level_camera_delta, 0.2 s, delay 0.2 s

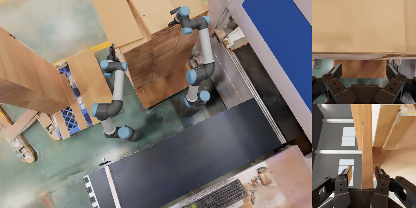R -406 1506 873, 13 0 99, 1 100 0, 45. L 168 1388 1026, -16 94 30, 88 0 47, 85. Camera 1941, 0 98 20, 100 0 0

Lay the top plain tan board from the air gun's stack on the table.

R500505503500500500456 L500500500500500500501
